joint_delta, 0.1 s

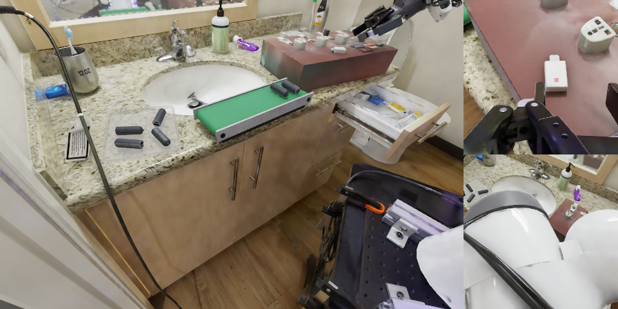R joints -82 26 5 -102 49 110 56, 564 300 145, -27 71 -66, 94 35 -1, 55. Camera -309 314 354, 65 30 -70, 45 -89 4

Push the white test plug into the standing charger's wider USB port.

R494492502483504488477499
